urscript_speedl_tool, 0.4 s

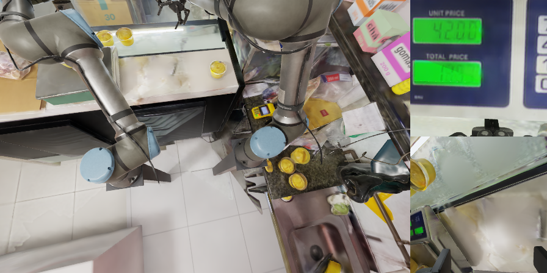R -148 545 765, -52 83 -20, 84 46 -29, 87. L -627 731 738, 11 87 -48, -98 1 -21, 0. Camera 746, 7 95 31, 100 -7 0

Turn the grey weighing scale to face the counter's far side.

speedl(in_tool([0.000, 0.000, 0.000, 0.00, 0.00, 0.00]), a=5) # right
rq_move(0) # right
speedl(in_tool([0.013, -0.002, 0.006, 0.00, 0.00, 0.00]), a=5) # left
rq_move(255) # left
